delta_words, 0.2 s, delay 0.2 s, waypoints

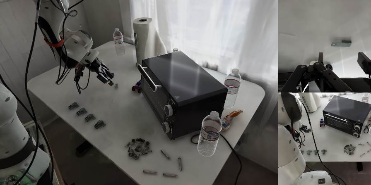R -203 591 865, 54 84 4, -11 2 99, 67. Camera 647, -5 62 78, 100 9 0

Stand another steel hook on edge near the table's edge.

R right 8 down 22 away 10 tipaway 1 cw 1 tipright 2 close 1
